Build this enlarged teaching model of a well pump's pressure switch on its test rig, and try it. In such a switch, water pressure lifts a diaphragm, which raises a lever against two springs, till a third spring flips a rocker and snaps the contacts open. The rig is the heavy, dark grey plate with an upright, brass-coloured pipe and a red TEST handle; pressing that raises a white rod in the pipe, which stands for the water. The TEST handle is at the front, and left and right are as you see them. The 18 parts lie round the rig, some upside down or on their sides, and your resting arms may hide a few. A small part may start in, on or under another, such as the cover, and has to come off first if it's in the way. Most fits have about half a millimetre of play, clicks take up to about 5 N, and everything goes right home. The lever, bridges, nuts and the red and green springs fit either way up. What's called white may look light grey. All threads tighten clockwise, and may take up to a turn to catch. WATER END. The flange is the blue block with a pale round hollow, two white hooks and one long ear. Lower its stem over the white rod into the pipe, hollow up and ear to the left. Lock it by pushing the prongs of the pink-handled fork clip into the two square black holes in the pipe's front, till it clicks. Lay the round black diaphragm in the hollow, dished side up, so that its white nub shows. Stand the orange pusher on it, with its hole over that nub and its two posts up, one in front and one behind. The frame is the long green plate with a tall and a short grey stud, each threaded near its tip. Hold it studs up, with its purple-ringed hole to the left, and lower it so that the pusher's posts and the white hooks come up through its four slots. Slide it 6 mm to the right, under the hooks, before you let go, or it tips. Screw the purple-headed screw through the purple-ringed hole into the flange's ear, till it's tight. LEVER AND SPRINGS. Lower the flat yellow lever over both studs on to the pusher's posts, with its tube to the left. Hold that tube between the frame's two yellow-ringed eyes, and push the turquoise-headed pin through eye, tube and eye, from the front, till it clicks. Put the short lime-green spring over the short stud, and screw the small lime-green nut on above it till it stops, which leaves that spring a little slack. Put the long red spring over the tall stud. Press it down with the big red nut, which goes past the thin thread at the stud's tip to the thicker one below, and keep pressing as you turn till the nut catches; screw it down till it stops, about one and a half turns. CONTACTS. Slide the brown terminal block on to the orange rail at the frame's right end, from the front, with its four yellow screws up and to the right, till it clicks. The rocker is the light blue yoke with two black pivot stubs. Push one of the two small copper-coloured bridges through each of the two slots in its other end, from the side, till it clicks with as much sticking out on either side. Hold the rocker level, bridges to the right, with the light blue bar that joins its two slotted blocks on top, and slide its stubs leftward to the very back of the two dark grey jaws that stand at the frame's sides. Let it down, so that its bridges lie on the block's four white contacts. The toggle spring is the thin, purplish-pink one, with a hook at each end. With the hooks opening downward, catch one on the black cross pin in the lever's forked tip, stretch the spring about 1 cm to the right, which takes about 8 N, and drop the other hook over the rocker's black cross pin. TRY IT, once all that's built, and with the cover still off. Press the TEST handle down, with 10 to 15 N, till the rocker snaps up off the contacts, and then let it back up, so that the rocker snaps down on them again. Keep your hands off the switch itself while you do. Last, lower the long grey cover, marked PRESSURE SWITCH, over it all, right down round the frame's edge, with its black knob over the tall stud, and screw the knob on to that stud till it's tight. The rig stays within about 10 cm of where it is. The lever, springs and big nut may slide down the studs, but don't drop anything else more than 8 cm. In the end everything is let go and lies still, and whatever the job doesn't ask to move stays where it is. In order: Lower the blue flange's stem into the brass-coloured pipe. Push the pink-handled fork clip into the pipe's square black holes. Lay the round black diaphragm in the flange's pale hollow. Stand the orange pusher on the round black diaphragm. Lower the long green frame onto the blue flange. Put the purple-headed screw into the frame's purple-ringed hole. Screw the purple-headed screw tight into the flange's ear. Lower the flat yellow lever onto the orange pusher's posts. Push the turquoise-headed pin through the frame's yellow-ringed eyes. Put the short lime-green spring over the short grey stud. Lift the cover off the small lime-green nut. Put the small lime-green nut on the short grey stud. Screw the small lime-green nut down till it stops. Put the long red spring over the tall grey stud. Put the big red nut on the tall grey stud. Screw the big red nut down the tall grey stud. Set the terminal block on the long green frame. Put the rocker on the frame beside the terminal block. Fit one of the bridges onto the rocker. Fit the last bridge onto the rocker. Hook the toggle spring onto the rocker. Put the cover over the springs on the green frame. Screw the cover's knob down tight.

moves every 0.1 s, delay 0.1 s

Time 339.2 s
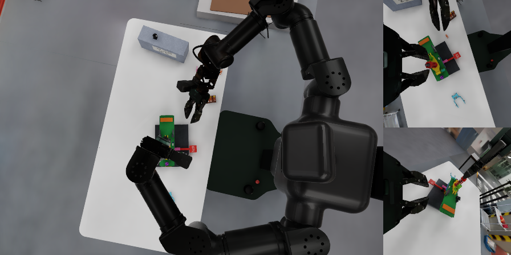C584 R498770288469565430446549569034e579682371 L471752255500600500458500409033e505676187

L500499499500462500500
L503500497500459500500
L506501499500460500500
L505500500500459499500
L506500501500459499500
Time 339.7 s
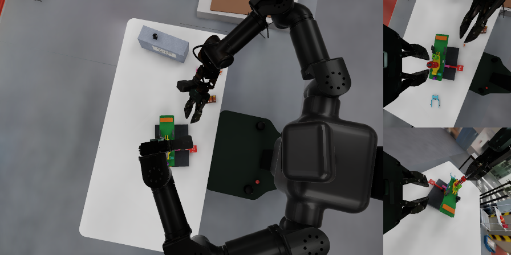C584 R498770288469565430446549569034e579682371 L470752254499600500527500404033e506676177

L505500501500459500500
L505500502500459500500
L505499502500459499500
L505499502501459499500
L504500503501458500500
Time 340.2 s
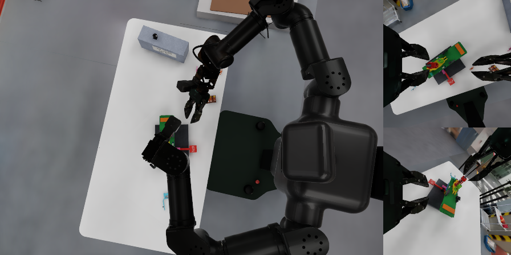C584 R498770288469565430446549569034e579682371 L470752253499600499585500447033e506678181

L503500504500458500500
L502500503500477499500
L501500503501495499500
hold
hold
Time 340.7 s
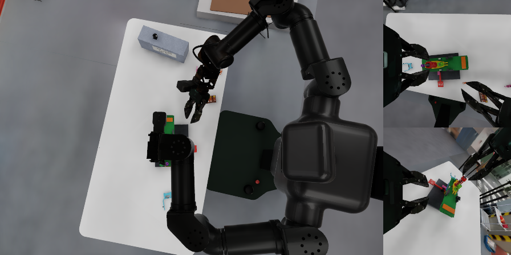C584 R498770288469565430446549569034e579682371 L471752254500600499600500497033e505681192

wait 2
L500503499
L500506498
L501506499
L501503500
hold
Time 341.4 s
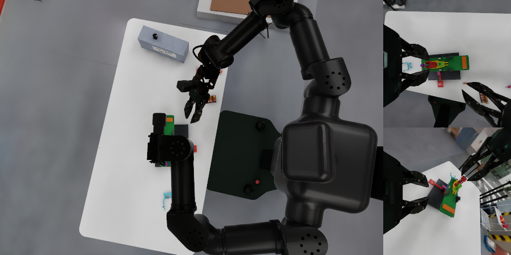C584 R498770288469565430446549569034e579682371 L471754253501600499600499498033e505682191

hold
hold
L500499501500501501467
L500501501500501501467
L500501500500500500476
L500501500500500500477
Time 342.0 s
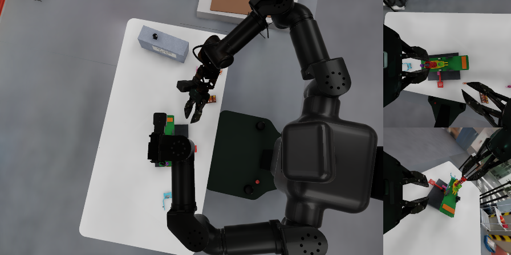C584 R498770288469565430446549569034e579682371 L471753254500600499600500497024e505682190

L500501500500500500477
L500505499500515500490
L500506499500530500490
L501505498500535500490
L501502498499535500490
L501500498499535500490
L501500498499534500490
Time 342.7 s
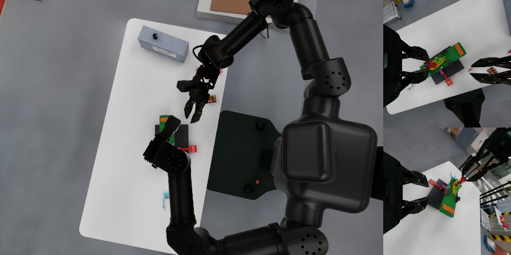C584 R498770288469565430446549569034e579682371 L471754254500600500583500445024e506680181

L500500498499534500490
L500502498500534500490
L500503498500534500490
L499504498499534500490
L499504498499533500490
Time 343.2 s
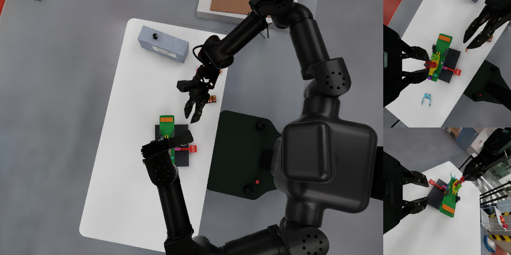C584 R498770288469565430446549569034e579682371 L471754254500600501538501407024e507678176

L499505499499533499490
L500504499499534499490
L500504498499534500490
L500503498500533500490
L500503499499533500490
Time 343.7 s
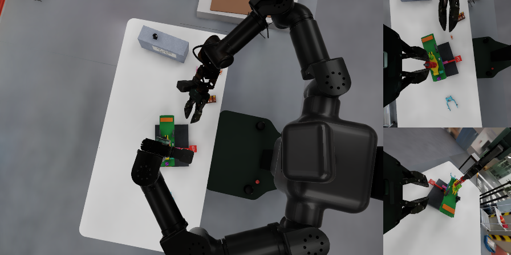C584 R498770288469565430446549569034e579682371 L471754254500600501468501405024e505677184

L499503499499519500490
L499502499499504499490
hold
L500502498
L500500500
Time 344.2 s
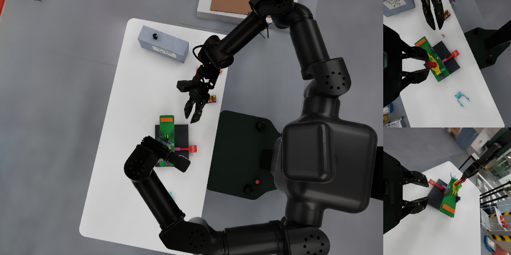C584 R498770288469565430446549569034e579682371 L471754254501600501447501415024e505676191

hold
hold
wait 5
L500500500501500500514
L500500500501500500511
L500500500500500500509
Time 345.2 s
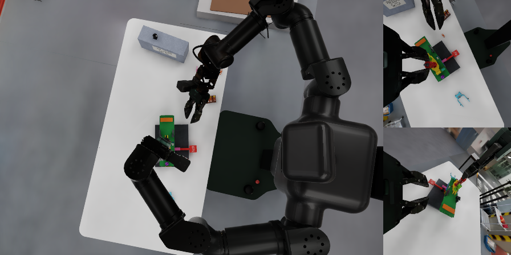C584 R498770288469565430446549569034e579682371 L471754254501600500447501415028e505676191

hold
hold
hold
hold
L499497499500495501500
L499494499500489501500
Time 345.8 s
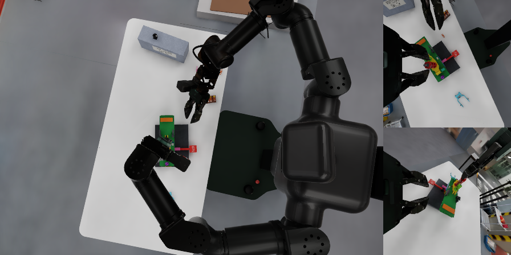C584 R498770288469565430446549569034e579682371 L471754254500600500449501414034e505676190

L501493500500490501500
L502496500500477501500
L502499500500462500500
L504501498500459499500
L506502500500459499500
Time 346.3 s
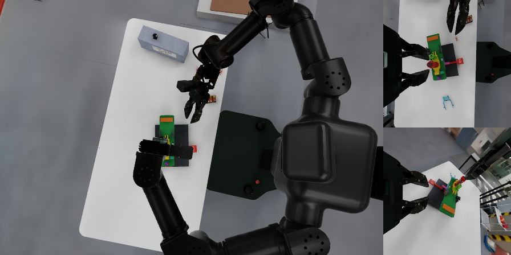C584 R498770288469565430446549569034e579682371 L469752254499600500495500400034e506676180

L506500501500459500500
L506500502501459500500
L505500502501459499500
L505501502500459499500
L505500503500459500500
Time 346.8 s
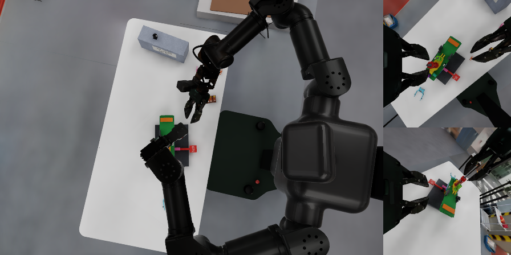C584 R498770288469565430446549569034e579682371 L470752253499600500563500422034e506677176

L505500504501459500500
L504500504501458500500
L503501504500458499500
L501501504500477500500
L501501503501495500500
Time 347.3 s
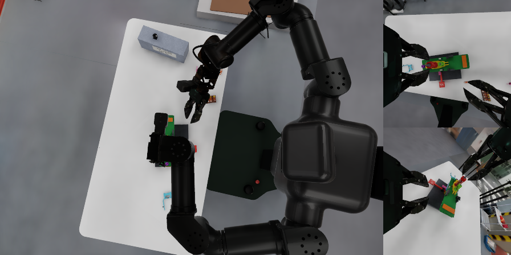C584 R498770288469565430446549569034e579682371 L471752253500600499600500492034e505681190

L500500501
hold
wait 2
L500503500
L501506500
L501505499
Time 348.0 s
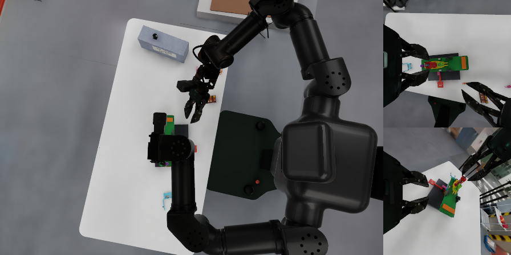C584 R498770288469565430446549569034e579682371 L471753254500600499600500497034e505682191

hold
hold
hold
hold
L500500500500500500466
L500500500500500500466
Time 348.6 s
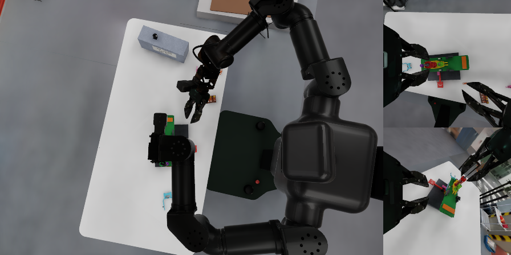C584 R498770288469565430446549569034e579682371 L471754254500600499600500497029e505682190

L500500500500500500476
L500500500500500500477
L500500500500500500477
hold
L500500500500519500490
L500500500500538500490
L500500498499543500490
L500500498499543500490
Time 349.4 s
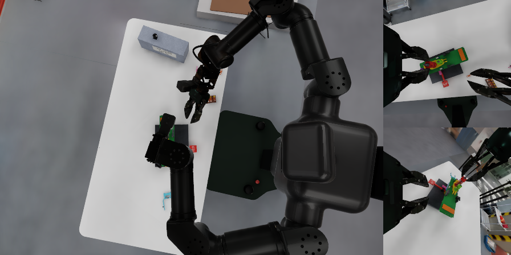C584 R498770288469565430446549569034e579682371 L471754254500600500592500461024e506681184

L500500498500543500490
L500500498500542500490
L500501498500530500490
L499501499499519500490
L499501499499528500490
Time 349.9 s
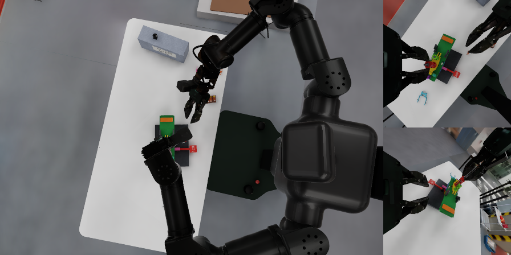C584 R498770288469565430446549569034e579682371 L471754254500600500546501411024e506678176

L499501499500539500490
L499501499500542500490
L499501499499542500490
L499501499499542500490
L498501499499542500490
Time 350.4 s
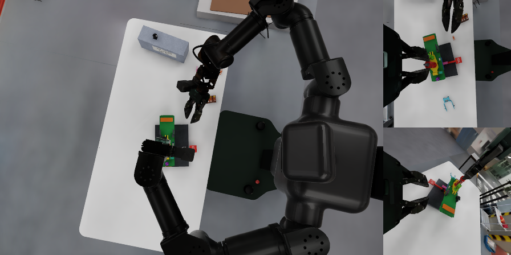C584 R498770288469565430446549569034e579682371 L471754254499600501473501404024e506676182

L498500499499523499490
L498500500500504499490
hold
hold
hold
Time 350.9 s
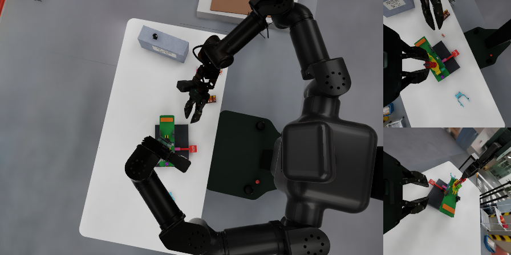C584 R498770288469565430446549569034e579682371 L471754254500600501447501415024e505676190

hold
L500500500500499500514
L500500500500499500511
L500500499499500500509
hold
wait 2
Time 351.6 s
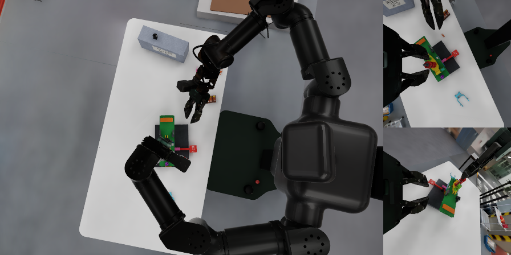C584 R498770288469565430446549569034e579682371 L471754254500600500447500415033e505676190

hold
L499499501500493501500
L499499501500486501500
L501500499500473500500
L502501499500461500500
L505502499500458499500
L507502500500459499500
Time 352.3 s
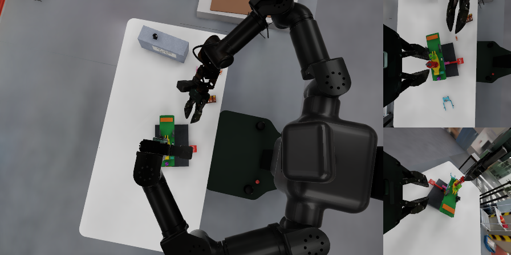C584 R498770288469565430446549569034e579682371 L469754254499600500486500401033e506676181

L505500501501459500500
L505500501501459500500
L505500501500458499500
L505501502500458499500e499511512
L505501504501459500500e498511518
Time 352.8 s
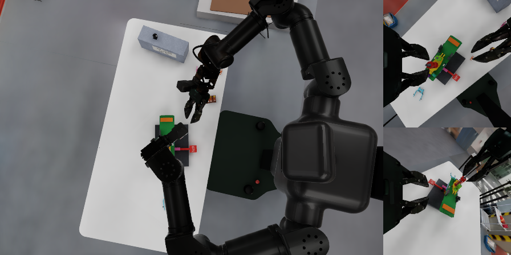C584 R498770288469565430446549569034e579682371 L470754253499600499570500428033e506679178

L505501504501459500500
L503500504501459500500
L502500504501458500500
L501501503501476499500
L501501503501495499500
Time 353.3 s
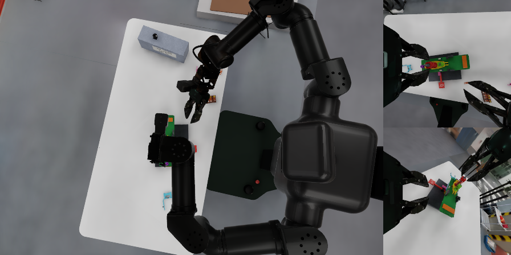C584 R498770288469565430446549569034e579682371 L471754254499600499600501495033e505683190

hold
hold
hold
L500501500500500500467
L500500500500500500467
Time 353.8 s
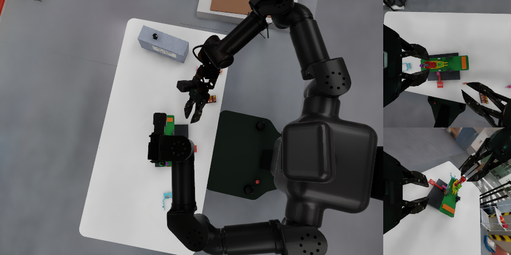C584 R498770288469565430446549569034e579682371 L471754254500600500600500497029e506683190

L500500500500500500476
L500500500500500500477
L500500500500500500477
hold
L500500500500519500490
L500500500500538500490
L500500498499543501490
L500500498499543501490
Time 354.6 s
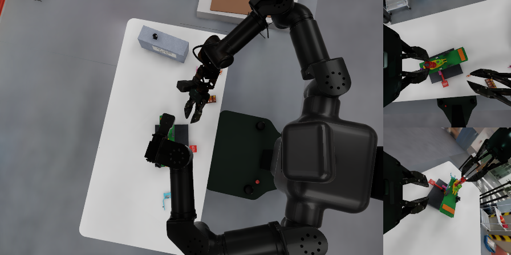C584 R498770288469565430446549569034e579682371 L471754254500600500592500461024e506682184

L500500498500543500490
L499500498500542500490
L499501498499530501490
L498502499499519501490
L499501499500528500490
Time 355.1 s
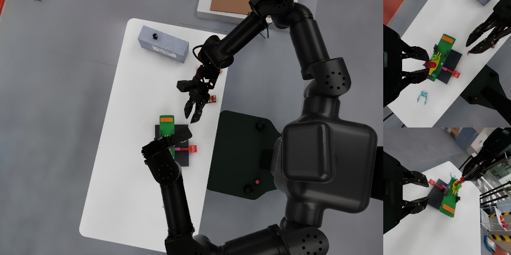C584 R498770288469565430446549569034e579682371 L471754254500600500546500411024e506679177

L499501499500539500490
L498501499500542500490
L497501499499542501490
L497501499499542501490
L497501499499542500490
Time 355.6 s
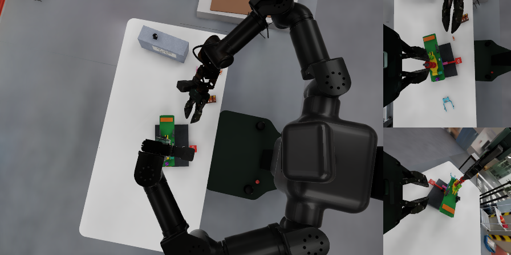C584 R498770288469565430446549569034e579682371 L472754254500600501473501404024e506677182

L497501499499523500490
L498500501500504500490
hold
hold
hold
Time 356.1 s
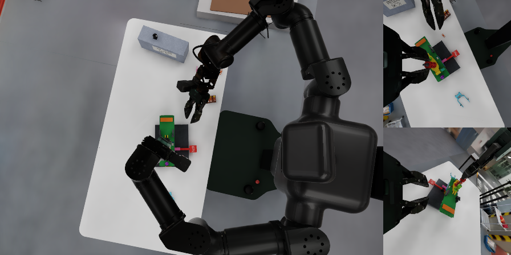C584 R498770288469565430446549569034e579682371 L471754254500600501447501415024e505676190

L499501499500500500514
L499500499500500500511
L499500500500500501509
hold
hold
hold
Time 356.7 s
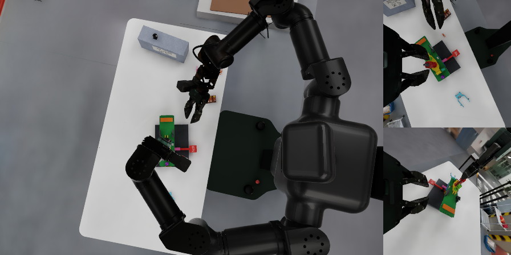C584 R498770288469565430446549569034e579682371 L471755254499600501448500415033e505676190

hold
L500500500500493500500
L500500500500486500500
L501501498499472500500
L502502498499461500500
L505503497500459499500
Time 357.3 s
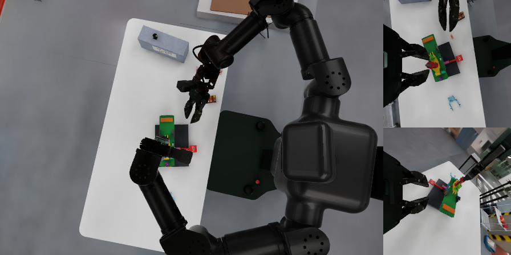C584 R498770288469565430446549569034e579682371 L470754255499600501479500402033e505677184

L506502499500459499500
L504500500500459500500
L505500501500459500500
L505500501500458499500
L505500502500458499500
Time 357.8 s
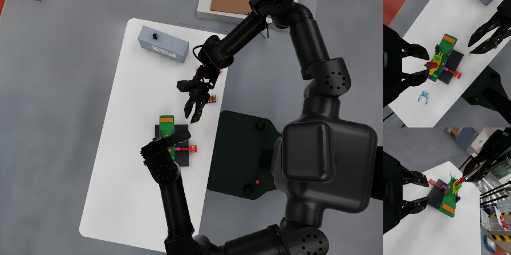C584 R498770288469565430446549569034e579682371 L470755254499600500557500418033e506679177

L504500503500459500500
L504500503500459500500
L503500503500458500500
L502500503501458500500
L501501502501477500500
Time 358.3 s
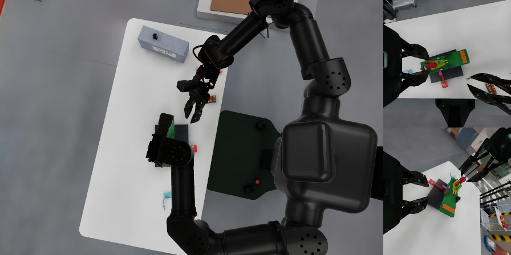C584 R498770288469565430446549569034e579682371 L471754254499600499599501484033e506682187

L501501502500495499500
hold
hold
hold
hold
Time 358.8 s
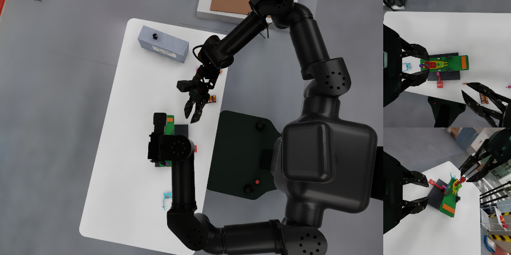C584 R498770288469565430446549569034e579682371 L471755254500600499600500497033e506684191

L500500500500500500467
L500500500500500500467
L500500500500500500476
L500500500500500500477
L500500500500500500477
hold
L500500500500519500490
L500500500500537500490
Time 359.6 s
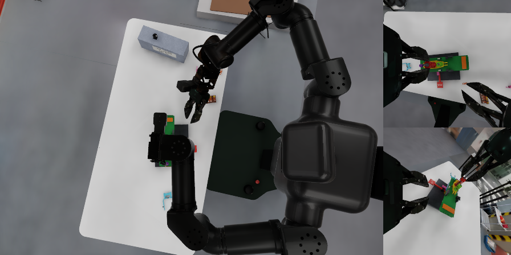C584 R498770288469565430446549569034e579682371 L471755254500600499600500491024e506683190

L500500498500543501490
L500500498500543501490
L499500498500543500490
L499500498500543500490
L499500498500530500490
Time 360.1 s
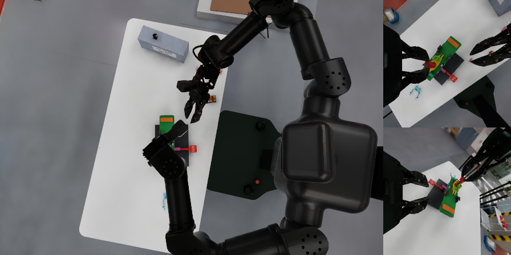C584 R498770288469565430446549569034e579682371 L471755255500600500562500422024e506680178

L498501499500518500490
L498501500501527501490
L498501500501539500490
L498501499500542500490
L497501500500542500490
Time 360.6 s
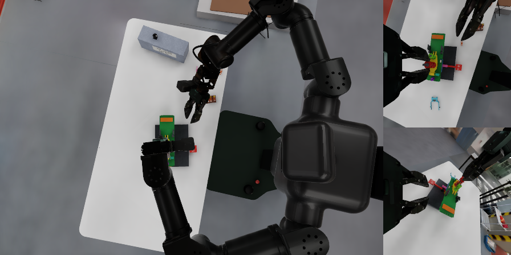C584 R498770288469565430446549569034e579682371 L472755254500600500514500401024e506678177

L498500500500542500490
L497500500500542500490
L497500500500523500490
L498500501500504500490
hold
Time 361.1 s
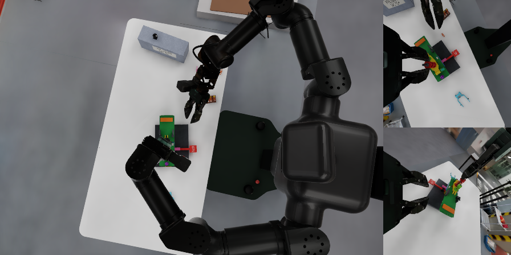C584 R498770288469565430446549569034e579682371 L471755254500600500447500415024e505676191

hold
L500500501500500500514
L500500500500500500511
L500500500500500500509
hold
hold
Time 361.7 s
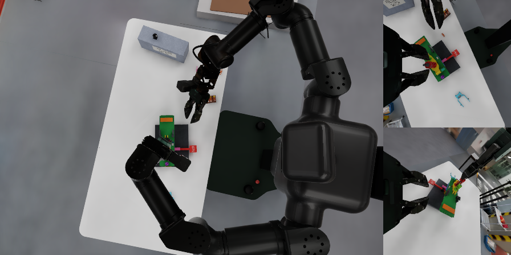C584 R498770288469565430446549569034e579682371 L471755254500600500447500415033e505676191

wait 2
L500500500500493500500
L500500500501486500500
L501501498500472500500
L503502499499461500500
L506503499500459499500
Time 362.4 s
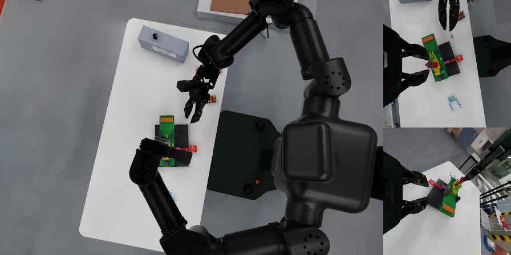C584 R498770288469565430446549569034e579682371 L469754255499600501479500402033e505677184

L506502500500459499500
L505500500500458499500
L506500501500459500500
L505501501500459500500
L505501502501459499500e499511511
